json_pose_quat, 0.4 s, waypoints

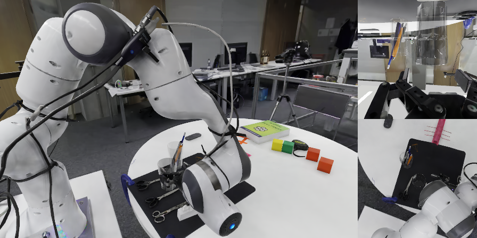R 398 1 128, 3 99 -14, -100 3 3, 85. Camera 132 -586 579, 42 83 -37, 89 -46 -3
{"arm": {"position": [0.398, 0.001, 0.128], "rotation": [0.463, -0.518, 0.550, 0.463], "gripper": 0.085}}

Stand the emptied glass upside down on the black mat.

{"arm": {"position": [0.397, -0.005, 0.102], "rotation": [0.462, -0.536, 0.519, 0.479], "gripper": 0.086}}
